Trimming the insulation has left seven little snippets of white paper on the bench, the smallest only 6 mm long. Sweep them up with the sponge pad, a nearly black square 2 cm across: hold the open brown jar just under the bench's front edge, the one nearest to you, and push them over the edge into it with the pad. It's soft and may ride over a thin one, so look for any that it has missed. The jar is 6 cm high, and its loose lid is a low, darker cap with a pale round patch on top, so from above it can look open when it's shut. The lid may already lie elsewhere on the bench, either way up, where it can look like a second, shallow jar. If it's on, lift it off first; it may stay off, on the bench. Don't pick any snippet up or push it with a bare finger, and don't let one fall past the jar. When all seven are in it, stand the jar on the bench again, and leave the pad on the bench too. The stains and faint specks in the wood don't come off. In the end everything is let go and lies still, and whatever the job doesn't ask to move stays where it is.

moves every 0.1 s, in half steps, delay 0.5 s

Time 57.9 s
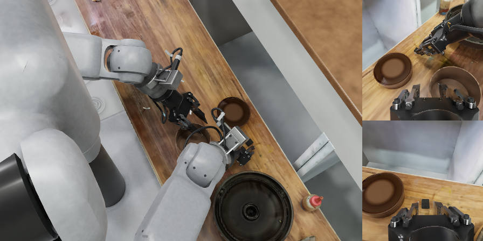C567 R551747335551575542562502421030e476661227 L519738341560575471459498409036e385665362

hold
hold
hold
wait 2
R502500501
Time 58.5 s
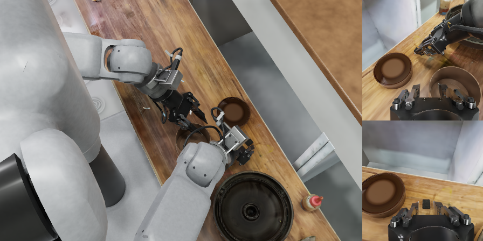C567 R551747335551575542562503422030e477660227 L519738341560575471459498409036e385665362

R504500502
hold
Re510498499
Re508498498
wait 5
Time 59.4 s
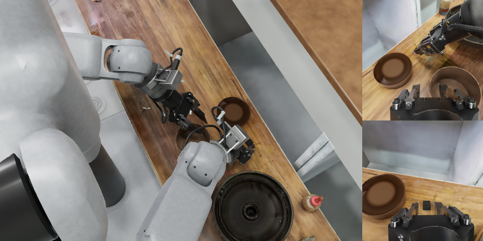C567 R551746335551575543562503421030e478660227 L519738341560575471459498409036e385665362

R500500500500498500480 L500500500500500500464
R500500500500498500480 L500500500500500500464
R502500501500500500487 L500500500500500500477
R499500502500500500495 L500500500500500500495
R499500502500500500495 L500500500500500500496
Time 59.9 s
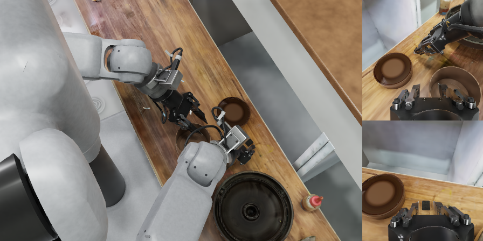C567 R552746335551575542562502422030e478660227 L519738341560575471459498409036e385665362

R499500502500500500495 L500500500500500500495
R499482502500500500505 L495478502
R497464501 L490456501500496500496
R490462506501492498500 L468460505501488498496
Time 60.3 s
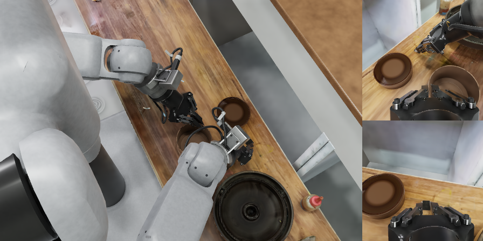C567 R552747335551575543562502422015e478660227 L519738341560575471459498409005e385665362

R483472507501486498500e528478474 L443478513499482497496
R477478508500484500500e533476472 L425492512497480501496
R489482508500490500500 L452494508499486502496
R483490511500488500500 L456494506498486499496
R473496513500482500500 L445492514499482497496e441454479
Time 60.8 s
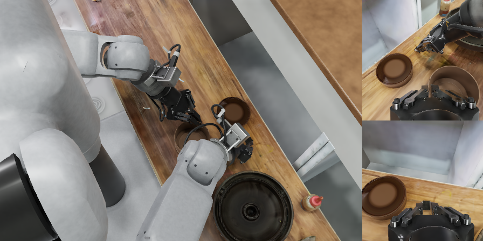C567 R551743336550575543563502422015e479659226 L517734342560575473461498408005e382663362

R469494511500478500500e535476480 L424500514499480502496e432442479
R482494508501486498500e534478484 L450498509500486500496
R482494508501486498500 L450496509498486499496
R473496513500482500500 L440496515498482499496e451446485
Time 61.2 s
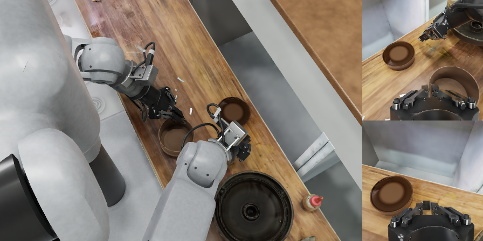C567 R548739337546575547570502428015e483656222 L506732344563575480472498404005e369656355

R472494510500480500500 L424500514499478502496e447436489
R481494510500486500500 L448498508499486502496
R481496510500486500500 L449498507499486502496
R475496516500480500500e533484497 L442496519501482498496
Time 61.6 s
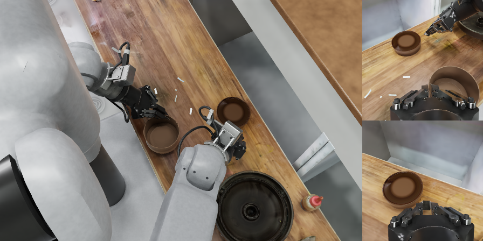C567 R543739339540575552578502437015e488652219 L495732347565575488484498401005e359647350

R474498515501478498500e538480498 L424500514500480500496e458436502
R485496510501486498500 L447500510499486502496e470458522
R482500508498488499500 L448500504499488502496
R479500514498482499500 L443494513501482498496
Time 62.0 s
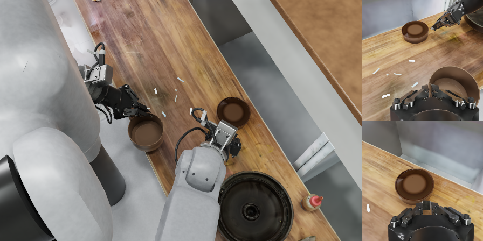C567 R538739341533575557585503447015e492650217 L483732350566575496496498400005e350636348

R476500519500480500500 L423500513499478502496e472440501
R488502509498488499500 L445502509499486502496e481462519
R484504512498486499500 L452516504499490502496
R478502520500480500500e532492513 L450528509498484499496
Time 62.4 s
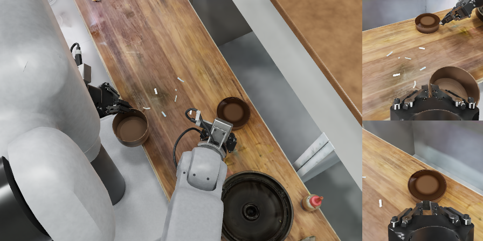C567 R533738344526575561591502458015e497647217 L471732353566575504508498400005e344626347

R481502524500480500500e534492516 L437538512499482502496
R484502521500482500500 L461554509501490503496e504516518
R483504523500482500500 L486568504e512544532
R481502526500482500500 L504572500
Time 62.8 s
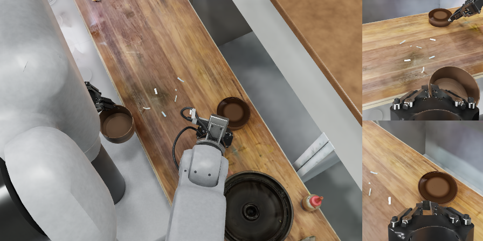C567 R529738347519575563595502469015e500647219 L459732356565575512520498402005e340617347

R489502517501488498500 L503550499
R488502518499486497500 L503550499
R478506524498480499500 L505562498e522546519
R482502529500482500500 L503560499e523546524
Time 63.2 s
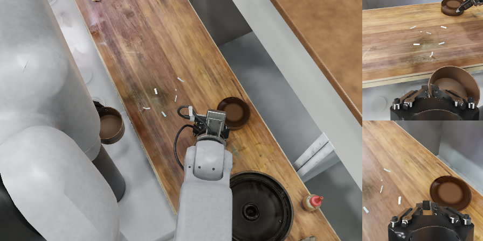C567 R524739352510575565598502483015e506646222 L450741358563575518529498404005e340617347

R486514522500486500500 L508546502
R484524521500484500500 L512540502
R490518510500490500500e516500520 L512522502
R502516501 L518508505e508516523
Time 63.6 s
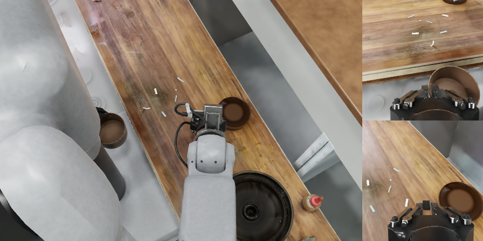C567 R521739356502575566600502494015e509646225 L451753358564575518529498404005e343626349

R503518499 L526500507e510516528
R500520500 L530498512
R499512502 L520496504
R498506499 L516498504
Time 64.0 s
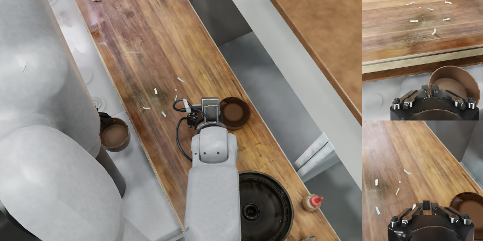C567 R517742361495575566600502506015e512647231 L452762359563575518529499404005e347633352

L516498504
L518496505e506508519
L516496504e505508521
L518496505
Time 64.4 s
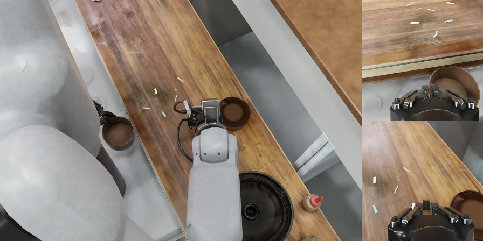C567 R517745362495575566600502506015e513648232 L455763360563575518529499404005e349636355

L516496504
L513496505
L510496503
L506496501
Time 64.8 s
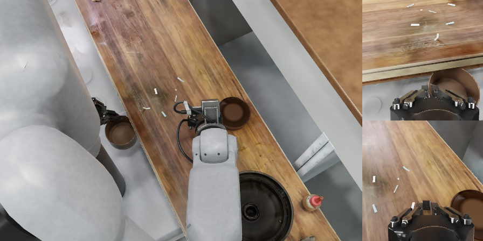C567 R517745362495575566600502506015e513648233 L457763361563575518529499404005e350638357

L504496500
L504498500
L504498500
L504498500
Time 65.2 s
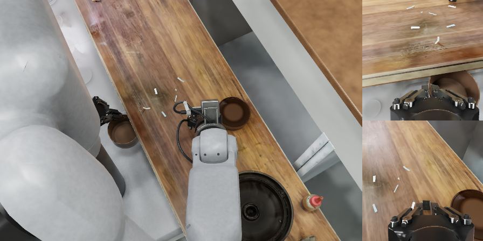C567 R517746362495575566600502506015e513648233 L459763362563575518529499404005e351639358

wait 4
R493502501
R484504500
R471502498
R462500498
R450498496
R439498495499498502500
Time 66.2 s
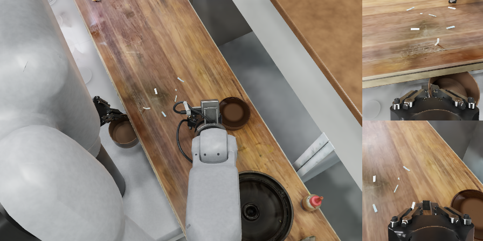C567 R517746362495575566600502506015e512648232 L460763362564575518529498404005e351639358

R433498494499496502500
R437498495500496500500
R435498495500494500500
R435498495500494500500
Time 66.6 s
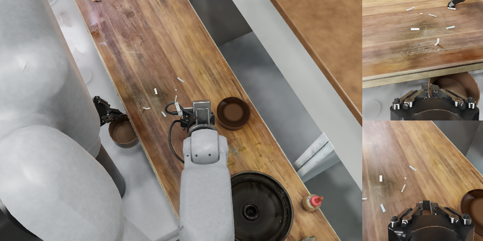C567 R512746361495575566600501506015e511649232 L460763362564575518529498404005e351639358

R436498493500494500500
R434498492501492503500
R436498493501490503500
R438498492500490500500
